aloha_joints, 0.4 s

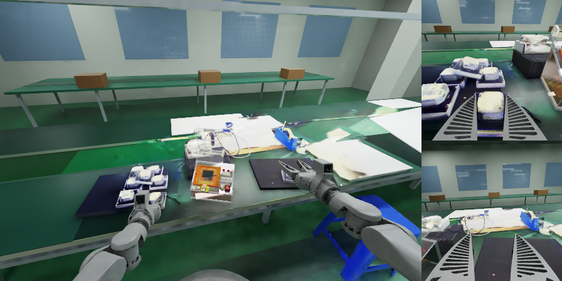R joints -87 -40 3 -108 42 -9 -1, 502 -331 213, 97 14 -19, 14 -99 -5, 84. L joints 89 29 12 -109 -33 15 27, 437 286 61, 90 10 -42, 11 -99 0, 56. Base. Camera -117 26 685, 87 0 -50, 0 -100 1
[1.550, 0.500, 0.217, -1.906, -0.574, 0.268, 0.467, 0.47, -1.525, -0.695, 0.048, -1.884, 0.726, -0.159, -0.023, 0.70, 0.000, 0.000, 0.000]

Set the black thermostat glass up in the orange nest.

[1.579, 0.516, 0.186, -2.006, -0.599, 0.331, 0.502, 0.40, -1.559, -0.692, 0.057, -1.890, 0.707, -0.097, 0.009, 0.72, 0.000, 0.000, 0.000]
